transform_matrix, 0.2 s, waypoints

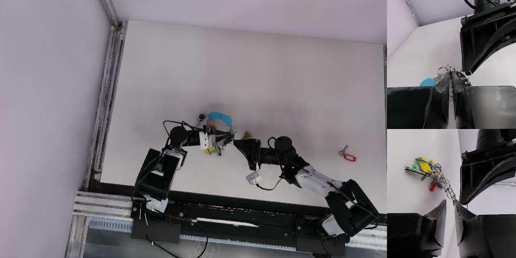R 267 42 116, 1 96 -28, 18 28 94, 10. L 298 83 135, 18 -98 4, -95 -18 -27, 2. Camera 11 173 1369, 23 3 -97, 11 -99 0
right matrix: -0.984 0.178 0.009 0.267 0.058 0.275 0.960 0.042 0.168 0.945 -0.281 0.116; gripper: 0.010
left matrix: -0.269 -0.947 0.177 0.298 -0.009 -0.182 -0.983 0.083 0.963 -0.266 0.040 0.135; gripper: 0.002

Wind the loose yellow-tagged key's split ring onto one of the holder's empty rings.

right matrix: -0.985 0.173 0.019 0.270 0.065 0.266 0.962 0.044 0.161 0.948 -0.274 0.120; gripper: 0.009
left matrix: -0.272 -0.947 0.171 0.297 -0.006 -0.176 -0.984 0.082 0.962 -0.268 0.042 0.136; gripper: 0.000
